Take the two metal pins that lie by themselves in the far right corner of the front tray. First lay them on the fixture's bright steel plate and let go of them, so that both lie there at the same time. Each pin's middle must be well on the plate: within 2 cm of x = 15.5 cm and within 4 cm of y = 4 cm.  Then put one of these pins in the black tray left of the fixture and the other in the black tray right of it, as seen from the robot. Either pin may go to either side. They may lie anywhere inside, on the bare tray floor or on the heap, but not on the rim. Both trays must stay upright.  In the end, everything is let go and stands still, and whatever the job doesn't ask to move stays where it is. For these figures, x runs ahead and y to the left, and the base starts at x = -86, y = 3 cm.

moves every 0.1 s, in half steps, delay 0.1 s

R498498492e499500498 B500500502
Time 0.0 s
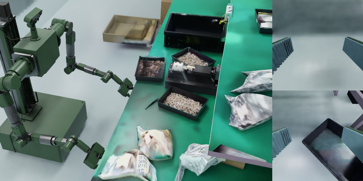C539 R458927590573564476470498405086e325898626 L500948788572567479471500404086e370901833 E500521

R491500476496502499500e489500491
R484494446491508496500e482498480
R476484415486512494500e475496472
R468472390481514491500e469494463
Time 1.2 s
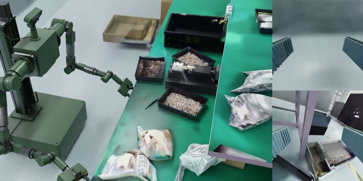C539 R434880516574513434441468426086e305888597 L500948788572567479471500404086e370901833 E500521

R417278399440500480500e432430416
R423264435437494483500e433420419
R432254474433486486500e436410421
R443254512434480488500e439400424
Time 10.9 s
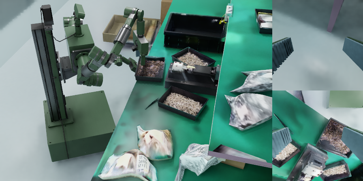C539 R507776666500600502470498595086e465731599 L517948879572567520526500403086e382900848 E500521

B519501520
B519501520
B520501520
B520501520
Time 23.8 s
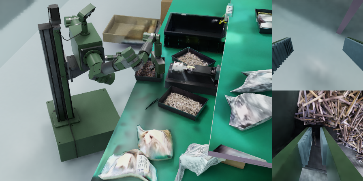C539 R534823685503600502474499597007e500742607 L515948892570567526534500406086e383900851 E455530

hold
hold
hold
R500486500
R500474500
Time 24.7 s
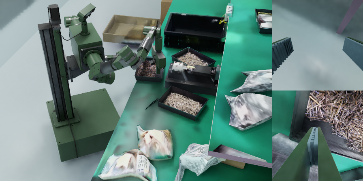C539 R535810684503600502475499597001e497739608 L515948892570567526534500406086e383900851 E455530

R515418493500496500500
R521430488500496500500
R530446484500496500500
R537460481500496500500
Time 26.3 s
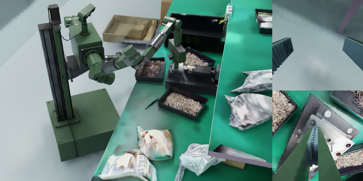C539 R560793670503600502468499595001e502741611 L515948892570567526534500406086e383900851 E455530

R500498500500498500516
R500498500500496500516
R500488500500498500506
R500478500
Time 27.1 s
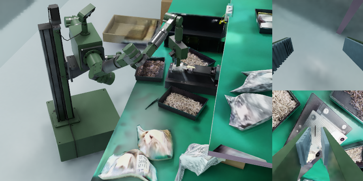C539 R561788672503600502459499591016e503739614 L515948892570567525534500406086e383900851 E455530

R515502533500470500500
R512510527500478500500
R507514515500490500500
R502516504
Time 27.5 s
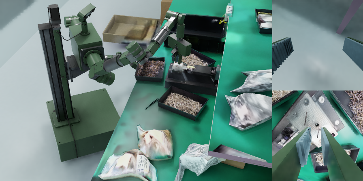C539 R564788678502600503442499582016e507739619 L515948892570567525534500406086e383900851 E455530

R500510500
hold
hold
hold
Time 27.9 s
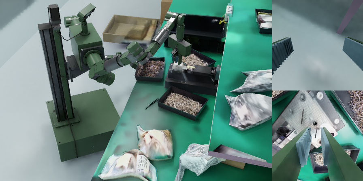C539 R564790679503600503442499581016e507739619 L515948892570567526534500406086e383900851 E455530

R500504500500512500500
R501510502500526500500
R501514502500526500500
R500514500500522500500
R500512500500512500500
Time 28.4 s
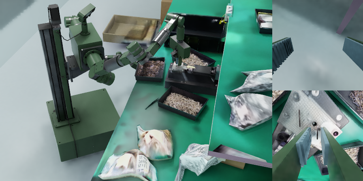C539 R564793679503600503457499590016e507739619 L515948892570567526534500406086e383900851 E455530

R500510500
R500506500500500500484
R500502500500500500484
hold
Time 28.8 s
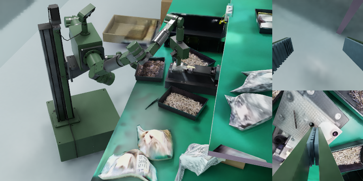C539 R564793680504600503460499592001e507739618 L515948892570567526534500406086e383900851 E455530

hold
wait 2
R501488502
R501474502
R511470524
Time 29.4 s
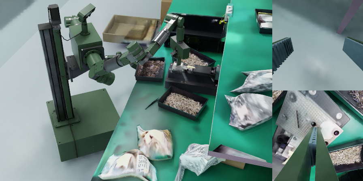C539 R565792679503600503460499592000e507739620 L515948892570567526534500406086e383900851 E455530

R522470543
R537482571501500497500
R550496596
R555502607501502497500
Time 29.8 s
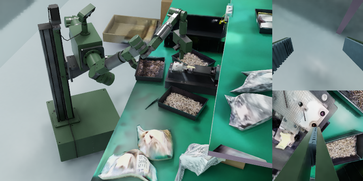C539 R571787690504600503461499592000e511736631 L515948892570567525534500406086e383900851 E455530

R555502611500502496500
R550506600502502495500
R544512587502502495500
R536524574
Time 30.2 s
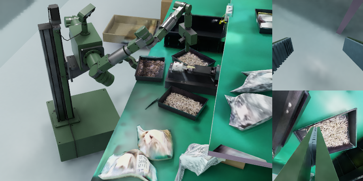C539 R582788712508600504463499593000e519736652 L515948892570567525534500406086e383900851 E455530

R532534560501502497500
R524548548
R520558539501502497500
R512572527
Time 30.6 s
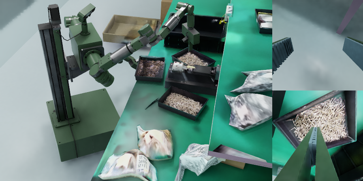C539 R589796724510599506464498593000e524740663 L515948892570567526534500406086e383900851 E455530

R507582516
R504584509
R503582501
R499558498
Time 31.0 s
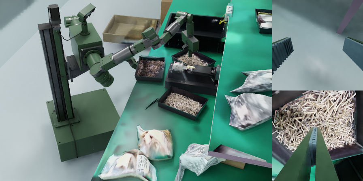C539 R590813729511599506464499593000e527745663 L515948892570567526534500406086e383900851 E455530

R499534498
R500516500
hold
hold
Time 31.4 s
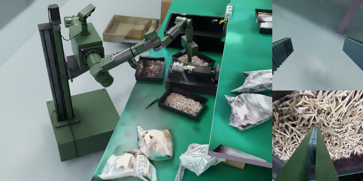C539 R590820729510599505464499593000e529747661 L515948892570567526534500406086e383900851 E455530

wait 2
R500486500499500498500
R500472500501502497500
R500444500
R501418497
R496412491
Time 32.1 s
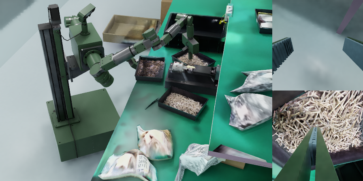C539 R591811727511599505466499594000e527745662 L515948892570567526534500406086e383900851 E455530

R490416487498498501500
R484428474
R480440465499500503500
R473454451499498503500
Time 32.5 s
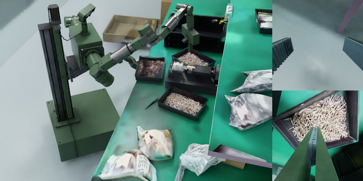C539 R588795723511599504465500594000e523739663 L515948892570567526534500406086e383900851 E455530

R469466442499498503500
R463478429500498504514
R457488420500496504508
R449494402498496505507
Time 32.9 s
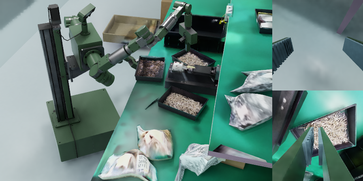C539 R581788711508600504462499593008e518736651 L514948893570567526534500406086e383900851 E455530

R443496390498498505506
R447498392500498504510
R451498401499498503507
R463500429
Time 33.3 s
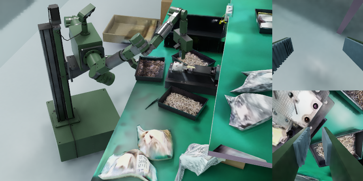C539 R569788688504600502460500592021e511736630 L514948893570567526534500406086e383900851 E455530

R477502453
R489508476
R497516493
R499510498
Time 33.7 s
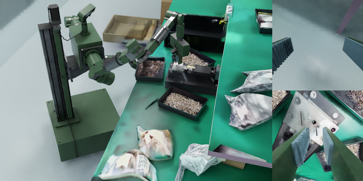C539 R564789679504600502460500592022e506737620 L515948892570567525534500406086e383900851 E455530

hold
hold
hold
R500510500501498502494
R501522502502496504494
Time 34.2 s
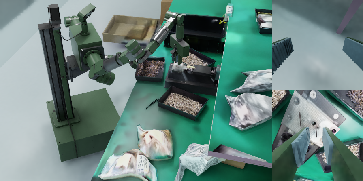C539 R564790679504600502460500592020e506738619 L515948892570567525534500406086e383900851 E455530

R500520500
R500516500
R500510500
hold
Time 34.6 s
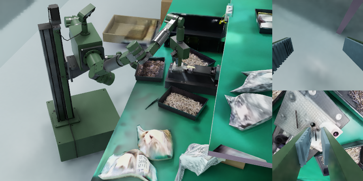C539 R564793679503600503458499591017e507739619 L515948892570567525534500406086e383900851 E455530

hold
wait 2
R500502500499500498500
R502502499499502498483
R502502499500502500483
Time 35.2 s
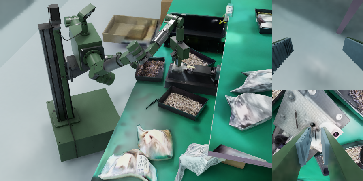C539 R564794679504600503459499591010e507739618 L515948892570567525534500406086e383900851 E455530

hold
R501506497
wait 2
R500496500
R499490498
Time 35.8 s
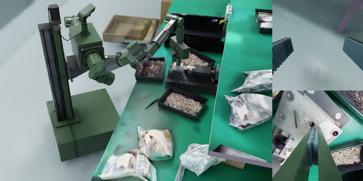C539 R564794679503600503459499591001e506739619 L515948892570567525534500406086e383900851 E455530

R500482500
R500474500
R498478501
R498486501
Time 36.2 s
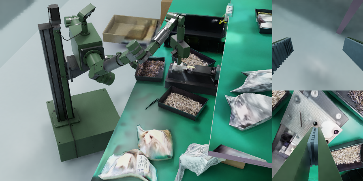C539 R565791678503600502460499592001e506738619 L515948892570567525534500406086e383900851 E455530

R500494500
hold
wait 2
R502494504
R503490507499498498500
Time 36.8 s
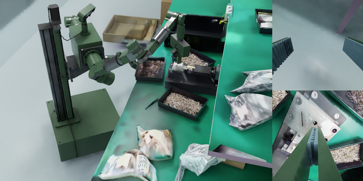C539 R565789679503600502460499592001e506737621 L515948892570567525534500406086e383900851 E455530

R516494530
R528498551
R541502580502502499500
R552502599501502497500
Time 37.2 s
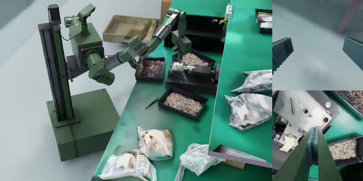C539 R569787687504600503460499591001e510736629 L515948892570567525534500406086e383900851 E455530

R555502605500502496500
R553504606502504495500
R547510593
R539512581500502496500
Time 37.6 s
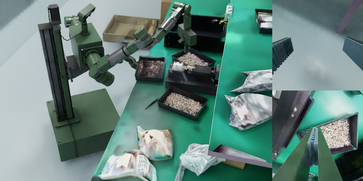C539 R580787709507600504462499592001e517735649 L515948892570567525534500406086e383900851 E455530

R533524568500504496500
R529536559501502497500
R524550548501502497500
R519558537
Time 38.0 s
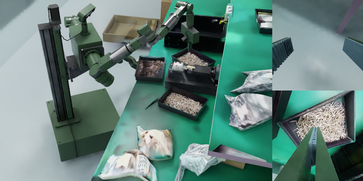C539 R588793723510599505464499593000e522738663 L515948892570567525534500406086e383900851 E455530

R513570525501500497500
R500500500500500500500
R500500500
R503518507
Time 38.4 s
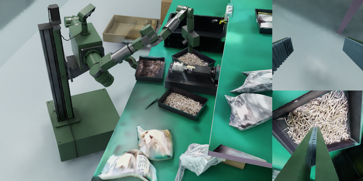C539 R590800727511599505464499593000e525742665 L515948892570567526534500406086e383900851 E455530

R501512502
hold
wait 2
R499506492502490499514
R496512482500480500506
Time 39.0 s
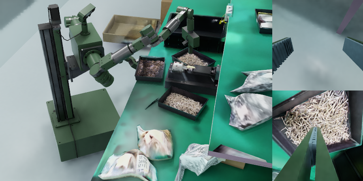C539 R590803728510599505462499593004e525742665 L515948892570567526534500406086e383900851 E455530

R495516474499456503500
R497518473498434505500
R497518475497430503510
R495522478495430504510
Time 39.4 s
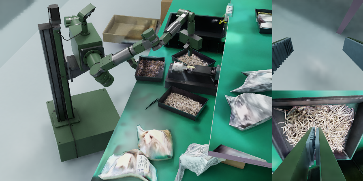C539 R589806723507600507429500571006e527745659 L515948892570567526534500406086e383900851 E455530

R496526482495428504509
R497530484495428502506
R499532487496454502500
R499534494498478501500
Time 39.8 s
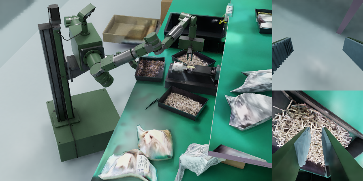C539 R588811719501600505403500526018e530749656 L515948892570567526534500406086e383900851 E455530

R499526498500490500500
R499518498
R501510497
hold
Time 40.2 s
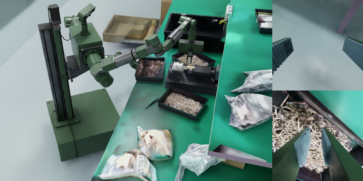C539 R588816719501600505402500519018e531751654 L515948892570567526534500406086e383900851 E455530

hold
hold
R499510498498500501500
R500520496496498502500
R501520497
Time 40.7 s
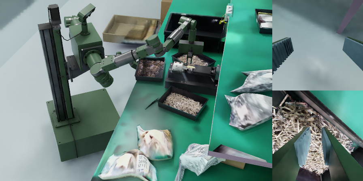C539 R588817718500600505402499519018e531752654 L515948892570567526534500406086e383900851 E455530

R502516499
R500512500
R500510500
R499508498
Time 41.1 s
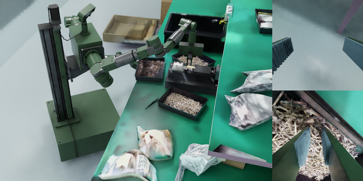C539 R588820718500600504402499518018e532753654 L515948892570567526534500406086e383900851 E455530

R499508498
R502506499500502500481
R500502500500502500481
hold
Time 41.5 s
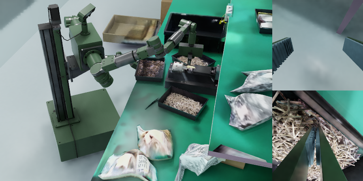C539 R588822718500600504402499519002e532754654 L515948892570567526534500406086e383900851 E455530

hold
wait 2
R502490499
R500480500
R501474506500508500500
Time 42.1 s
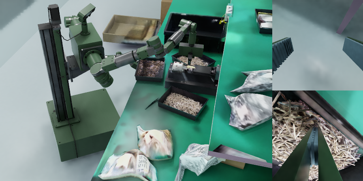C539 R588821717500600504402499519001e532753654 L515948892570567526534500406086e383900851 E455530

R502470510502516499500
R505478520502530499500
R505486526502540499500
R505496531500540500500
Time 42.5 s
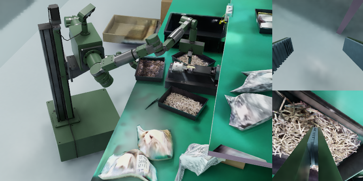C539 R589816720501600505407499537001e531751657 L515948892570567526534500406086e383900851 E455530

R506504532500540500500
R505516526502526499500
R504524518500510500500
R502520508
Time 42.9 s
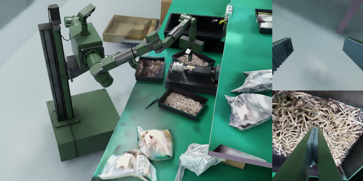C539 R590817726502600505418499558001e531751662 L515948892570567525534500406086e383900851 E455530

R501516502
R500508500
hold
hold
